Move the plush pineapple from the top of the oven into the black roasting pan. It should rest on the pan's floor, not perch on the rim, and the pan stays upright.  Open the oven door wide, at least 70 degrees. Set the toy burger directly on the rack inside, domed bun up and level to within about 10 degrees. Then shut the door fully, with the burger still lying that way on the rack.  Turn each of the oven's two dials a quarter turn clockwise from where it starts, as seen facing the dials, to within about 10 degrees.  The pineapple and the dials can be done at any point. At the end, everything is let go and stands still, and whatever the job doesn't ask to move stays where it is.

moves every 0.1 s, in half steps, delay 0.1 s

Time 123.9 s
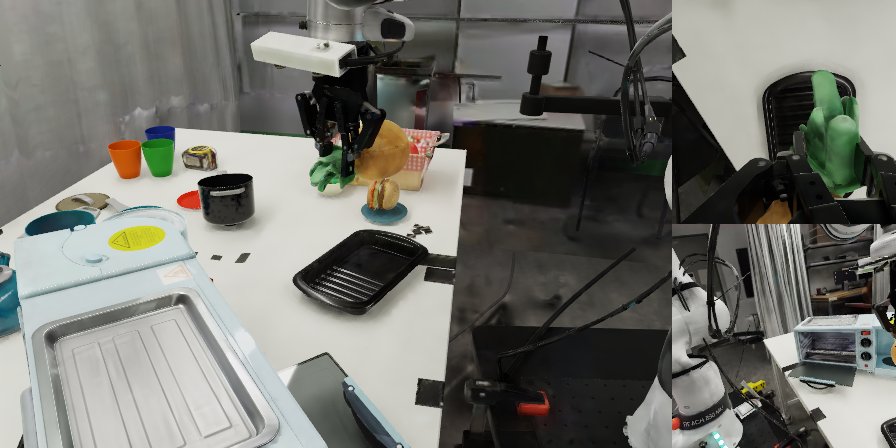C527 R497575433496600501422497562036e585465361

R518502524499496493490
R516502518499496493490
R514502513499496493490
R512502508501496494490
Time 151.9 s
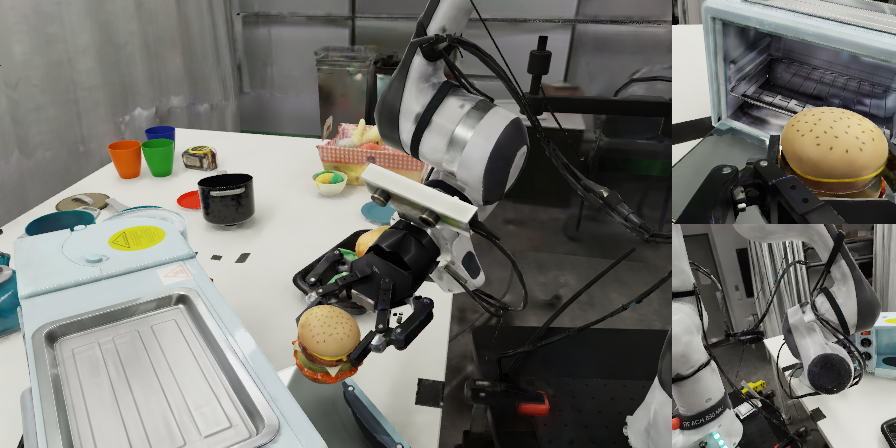C527 R493598363438531428423489562070e573469376

R466502482483508490490
R469502486485508491490
R470502488486506491490
R472500489486506493490
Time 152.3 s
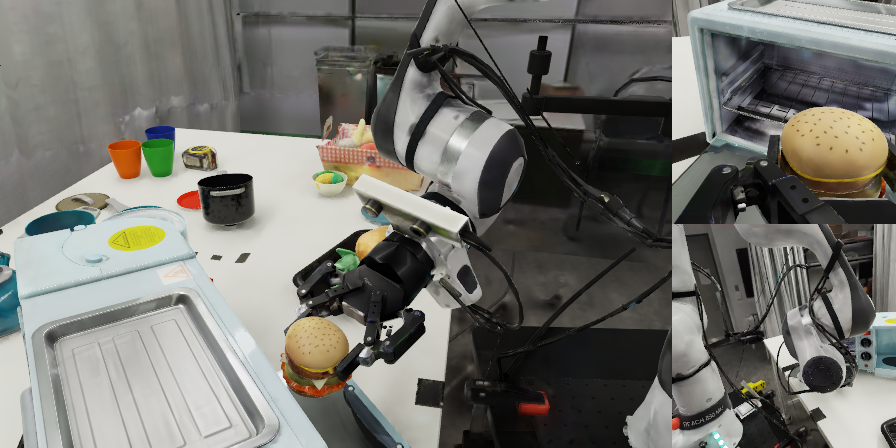C527 R491599360436529429425493566070e571470376

R472500489486506493490
R472500489486506493490
R477500493488504492490
R479498497490502493490
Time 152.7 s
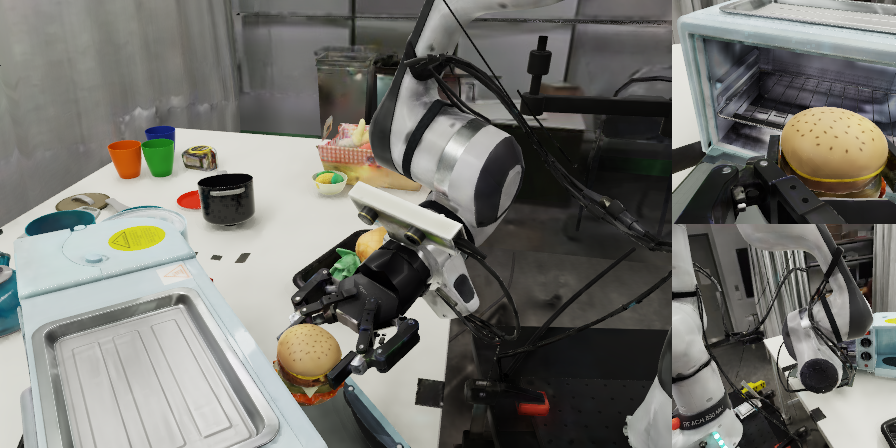C527 R489599358434527430426495568070e569470376

R482496500490500493490
R483494503490500493490
R483494503492500494490
R483494503492500494490
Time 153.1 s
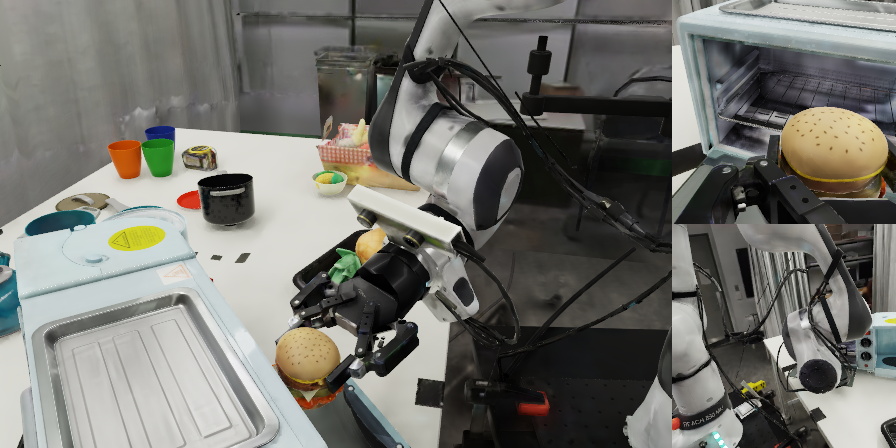C527 R489599358434527430427496568070e568471376

R483496503492500494490
R485498504495500496490
R492502503
R497502501
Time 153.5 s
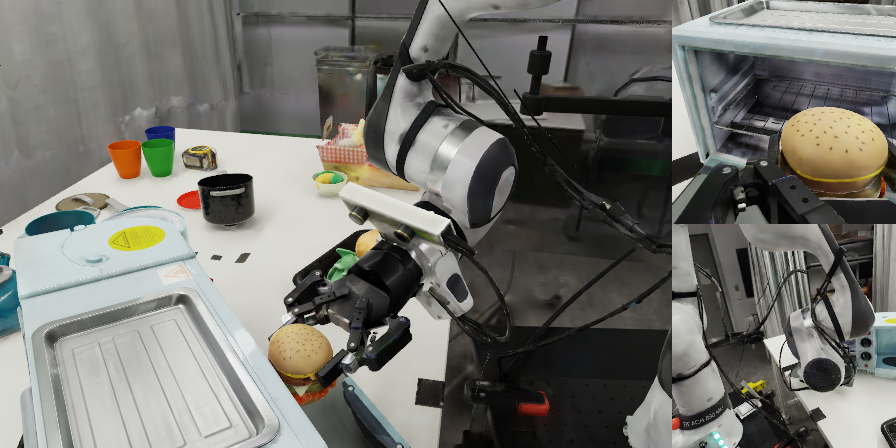C527 R486599358434526429427500568070e567471376

hold
hold
hold
hold
